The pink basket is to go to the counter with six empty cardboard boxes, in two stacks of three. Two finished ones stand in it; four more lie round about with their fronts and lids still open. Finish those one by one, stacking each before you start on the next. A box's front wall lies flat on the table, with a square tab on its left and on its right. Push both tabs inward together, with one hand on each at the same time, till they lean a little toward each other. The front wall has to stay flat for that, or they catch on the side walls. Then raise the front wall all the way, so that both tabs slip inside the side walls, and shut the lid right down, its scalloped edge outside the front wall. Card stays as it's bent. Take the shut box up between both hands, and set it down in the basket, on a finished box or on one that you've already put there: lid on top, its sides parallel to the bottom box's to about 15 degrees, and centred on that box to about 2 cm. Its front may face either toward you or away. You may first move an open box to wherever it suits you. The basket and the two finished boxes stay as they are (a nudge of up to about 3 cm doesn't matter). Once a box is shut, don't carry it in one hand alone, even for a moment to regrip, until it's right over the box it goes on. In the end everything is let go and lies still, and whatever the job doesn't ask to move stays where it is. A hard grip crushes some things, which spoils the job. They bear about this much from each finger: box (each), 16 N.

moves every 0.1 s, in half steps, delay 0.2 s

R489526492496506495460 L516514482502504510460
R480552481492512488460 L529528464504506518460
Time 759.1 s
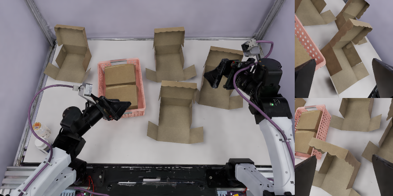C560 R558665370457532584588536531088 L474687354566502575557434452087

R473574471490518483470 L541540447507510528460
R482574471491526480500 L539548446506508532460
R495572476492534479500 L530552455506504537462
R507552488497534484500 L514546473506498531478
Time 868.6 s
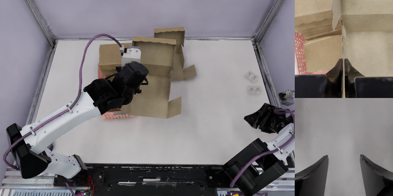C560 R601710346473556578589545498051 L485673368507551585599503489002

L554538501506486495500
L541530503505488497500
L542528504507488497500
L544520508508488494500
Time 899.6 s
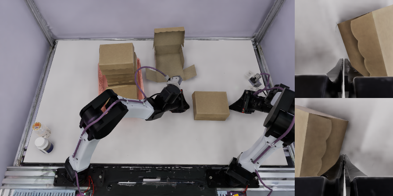C560 R591735372437555555575561526001 L543734373566555551574441468001

L509498500
L507500501
L507500501
L506500499
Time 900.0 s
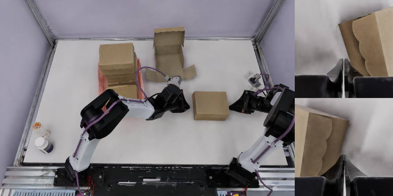C560 R591735372436555554575561525001 L544734373565556551575441470001

L504502498
L501506497
hold
hold
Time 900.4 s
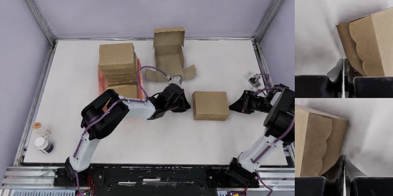C560 R591735372436555554575561525001 L545734373565556551575441470001

hold
L501496502
L501496502
L501496502
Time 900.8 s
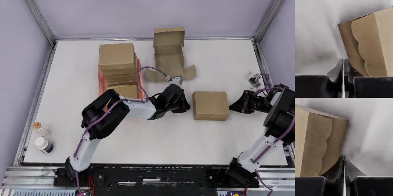C560 R591735372436555554575561525001 L544735373564557551576442470001

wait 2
R488500497 L513496498
R474498492 L525494497
R460496490 L539490497
R455486495 L543494493
R467478505506500495500 L532500494
R465478506 L532498489
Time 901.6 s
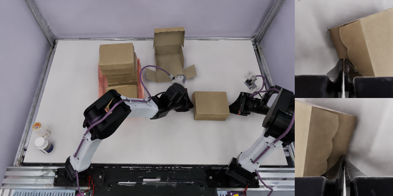C560 R587736370435556552574563524001 L548732374564556552575442469001

R465482501 L532498483497504495500
R466486494499498507500 L532496478497506493500
R467484491499498512500 L532496474498508490500
R466482489499496512500 L532494474496508491500
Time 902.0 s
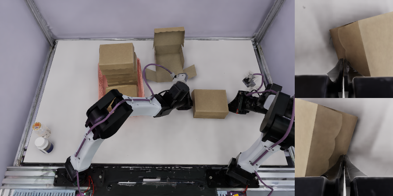C560 R586736372440558555579557525001 L548733376560558555579446471001

R464468490499496512500 L530474475496508491500
R462454489499494512500 L527454474496508491500
R451426490499494512500 L516426473497508488500
R441406488498494514500 L506400471498508487500
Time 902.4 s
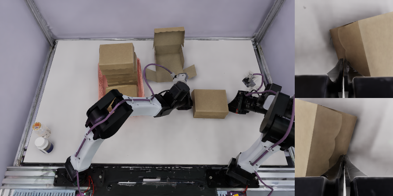C560 R586735372441559556579556525001 L548733376559559555580447472001

R415386489496492515500 L481370469499508485500
R397378489496494515500 L462342471501508479505
R412408486494494516500 L475360476504508476505
R401418483492496517500 L464372471504510476505
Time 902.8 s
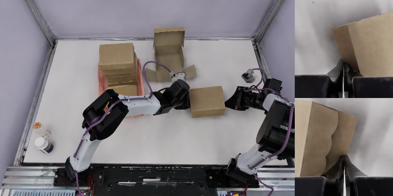C560 R581725372441558556580554527001 L543729375554564554583450475001

R393428480488498517500 L458386467504512476505
R380430479487496515500 L445402459500512478505
R380428479492496515500 L444398460501514475505
R397436483493498514500 L460402462502516472505
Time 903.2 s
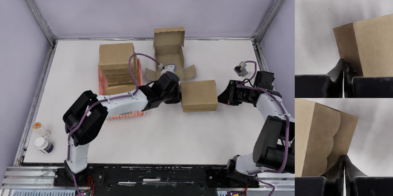C560 R569714371440558555579555529001 L531716375552564557585451478000

R401446487493500512500 L466416456501520473505
R400448490496500511500 L464426453500522476505
R403444495500500509500 L464436448498524477505
R401438501505500511500 L461444445498524477505
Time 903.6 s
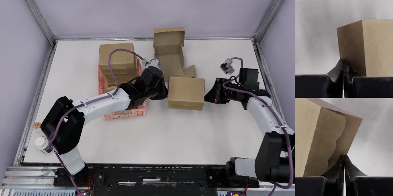C560 R554708368438560551577557528001 L517706376549562561585451481000

R402434509510500511500 L459450442496524478505
R404428517514500511500 L457462443495524480505
R402422527520502510500 L451474443492524484505
R402418535525504510500 L445488444491524486505
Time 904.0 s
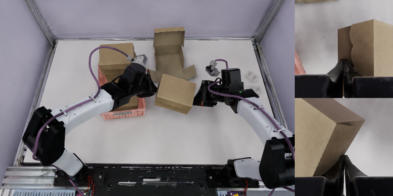C560 R540708363437564544577559525001 L504698375551558564583448480001

R402420542525504510500 L441500441489524490505
R402428544525506510500 L438504443489524490500
R401432549524506513500 L437506446489524492500
R401434549526508512500 L438510448489524492500
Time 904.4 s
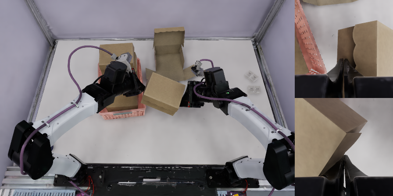C560 R527705361436565541577559526001 L492694374552556565582446481001

R400438552526508512500 L437514450491524491500
R400440552526510512500 L435518456492524493500
R401444553524510513500 L436522457492524493500
R402450560524510513500 L437528466492522493500
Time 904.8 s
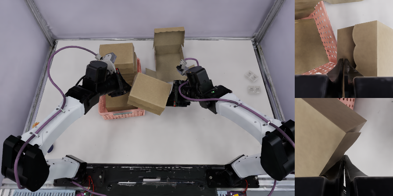C560 R513704361436565540576558528001 L478693373553556564581445481001

R405454565522512514500 L437532470492522493500
R406458567522512514500 L440536475492522493500
R413462570522512514500 L449540482492522493500
R425462571522512514500 L462544489492522493500
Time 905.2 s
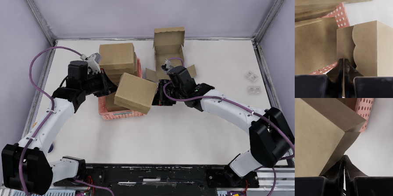C560 R500706363435565540576558529001 L464694374553556563581444481002

R440462570521512512500 L474546492492522493500
R449460566521512512500 L482540491494520492500
R455454559522510514500 L490526489497520493500
R459452555522508514500 L498518490498518492500
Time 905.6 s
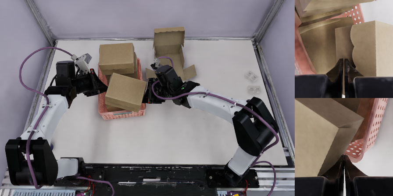C560 R490710368436565541577557528001 L454699377555557561581444480002

R464450550520508515500 L503516492498516492500
R467450551520508515500 L506510493498514490500
R467448551520508515500 L505506496499514489500
R466448549520506515500 L505502497499512489500
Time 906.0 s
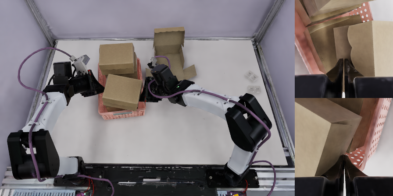C560 R488712371437565542578557528001 L451703378556559559581445479002

R466448549520506515500 L506500499502512490500
R469446548521506517500 L508496498502512490500
R472444544520506515500 L512492497504512489500
R475442541520506515500 L514488496504512489500
